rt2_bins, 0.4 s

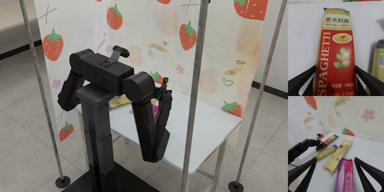R 338 -58 199, 56 78 -29, 70 -63 -34, 98. L 392 312 21, 64 -1 -77, -2 -100 0, 75. Camera -909 -1002 1225, 63 53 -56, 64 -76 0

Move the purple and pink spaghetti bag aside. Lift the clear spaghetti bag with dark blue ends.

0 116 124 99 96 133 118 0 128 127 157 128 127 126 2
